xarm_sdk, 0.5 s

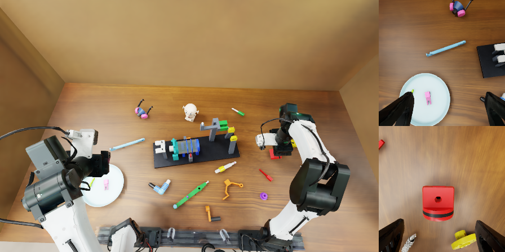R 360 -337 93, 2 -15 -99, 100 1 2, 71. L 224 338 312, 63 6 -77, 3 -100 -4, 70. Camera 12 40 895, 49 1 -87, 3 -100 0
right.set_servo_cartesian([359.8, -337.3, 93.5, 179.0, 8.5, 90.5])
right.set_gripper_position(634)
left.set_servo_cartesian([223.6, 337.7, 311.9, -176.7, -39.2, -0.2])
left.set_gripper_position(627)

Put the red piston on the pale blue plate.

right.set_servo_cartesian([357.0, -343.1, 72.2, 180.4, 8.9, 90.9])
right.set_gripper_position(644)
left.set_servo_cartesian([223.6, 337.7, 311.9, -176.8, -39.2, -0.2])
